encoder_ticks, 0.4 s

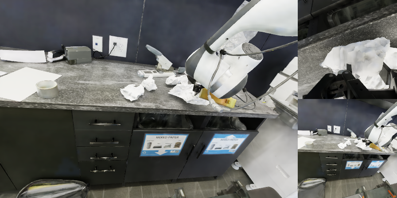R joints -12 16 15 -141 47 199 -25, 590 -87 100, 57 -15 -81, 38 92 10, 48. Camera 34 353 432, 80 -25 -54, -18 -97 18
1913,2235,2213,444,2584,4312,1762,48

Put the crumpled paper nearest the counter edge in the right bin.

1918,2229,2211,438,2587,4320,1764,9
